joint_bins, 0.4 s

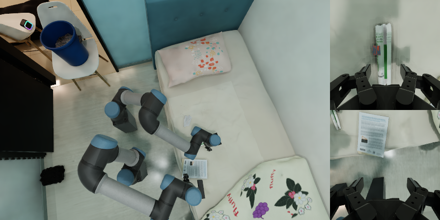R joints -220 -105 112 -96 -90 -30, 375 -388 303, 0 0 -100, -17 -98 0, 85. L joints -223 -43 71 -118 -90 -47, 642 -172 37, 0 0 -100, 6 -100 0, 59. Camera 296 -181 1401, 7 26 -96, 96 -27 0

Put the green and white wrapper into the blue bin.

128 128 128 128 128 128 255 128 129 129 126 128 128 174
